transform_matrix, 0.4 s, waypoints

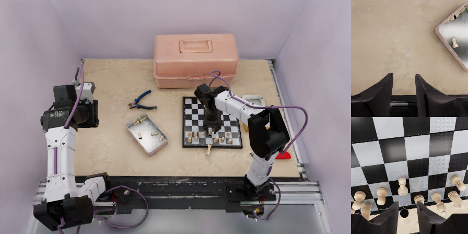R 267 -157 62, 9 -14 -99, -9 -99 13, 25. L 232 334 222, 57 0 -82, -1 -100 -1, 32. Camera -162 13 956, 49 0 -87, -1 -100 0
right matrix: 0.992 -0.094 0.089 0.267 -0.081 -0.987 -0.136 -0.157 0.101 0.128 -0.987 0.062; gripper: 0.025
left matrix: 0.819 -0.010 0.574 0.232 -0.013 -1.000 0.000 0.334 0.574 -0.007 -0.819 0.222; gripper: 0.032

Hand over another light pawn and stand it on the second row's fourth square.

right matrix: 0.989 -0.096 0.112 0.267 -0.082 -0.990 -0.116 -0.153 0.122 0.106 -0.987 0.037
left matrix: 0.819 -0.011 0.574 0.232 -0.013 -1.000 0.000 0.334 0.574 -0.007 -0.819 0.222; gripper: 0.031
